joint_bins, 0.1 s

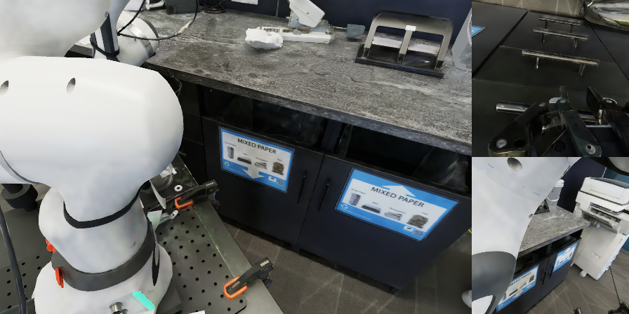R joints 61 47 9 -105 -53 159 72, 223 634 -111, 25 17 -95, -67 74 -5, 29. Camera 55 -263 436, 35 62 -70, 87 -49 0

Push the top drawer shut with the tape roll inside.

128 128 128 128 128 128 128 82
